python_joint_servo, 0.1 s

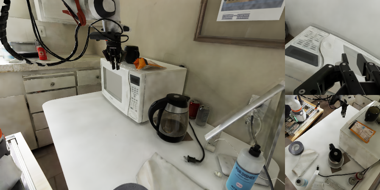R joints 15 -4 -2 -125 -4 127 -4, 533 118 322, 10 -1 -99, -32 95 -5, 23. Camera 69 -478 483, 70 60 -39, 67 -74 7
arm.servo_j([0.267, -0.065, -0.033, -2.186, -0.068, 2.220, -0.063])
arm.gripper.move(0.023)

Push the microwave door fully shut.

arm.servo_j([0.267, -0.236, -0.035, -2.311, -0.059, 2.162, -0.072])
arm.gripper.move(0.064)
